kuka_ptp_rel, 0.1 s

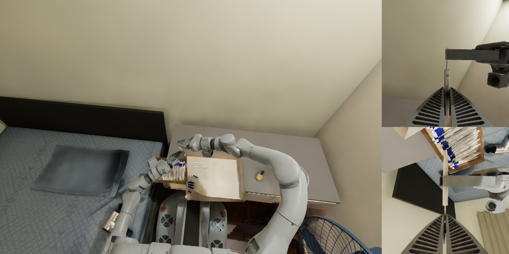R joints 40 -28 -145 -98 -68 -6 -22, 599 118 315, 28 81 -51, -93 37 7, 1. L joints 91 27 2 -96 -56 10 -45, 580 97 242, 66 -73 20, -71 -51 49, 9. Camera -45 3 1295, 62 4 -78, 9 -100 1

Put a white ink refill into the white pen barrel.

R: PTP_REL {A1 -0.06, A2 -0.08, A3 -0.13, A4 -0.10, A5 -0.13, A6 -0.17, A7 0.04}
R: GRIP(0.0)
L: GRIP(3.0)
